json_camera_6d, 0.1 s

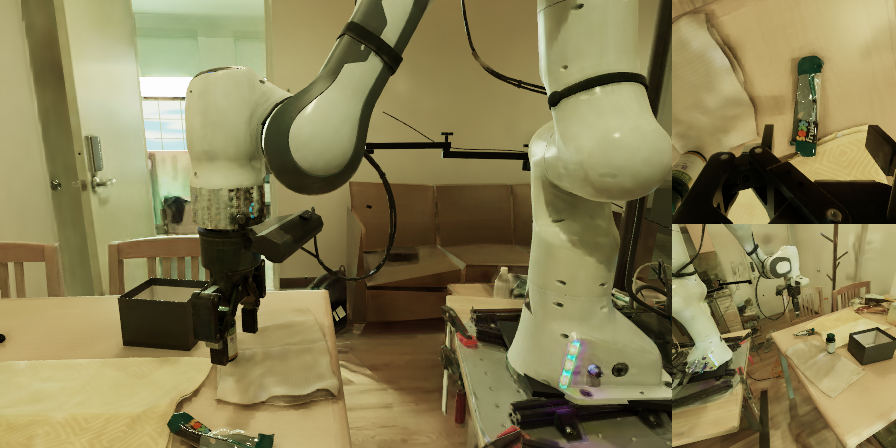R -134 162 535, -1 97 24, -26 23 -94, 77. Camera 447, 0 -97 -23
{"arm": {"position": [-0.134, 0.162, 0.535], "rotation": [0.966, 0.076, -0.247, -0.258, 0.231, -0.938], "gripper": 0.077}}

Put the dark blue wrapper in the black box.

{"arm": {"position": [-0.163, 0.185, 0.541], "rotation": [0.962, 0.077, -0.262, -0.272, 0.229, -0.935], "gripper": 0.077}}
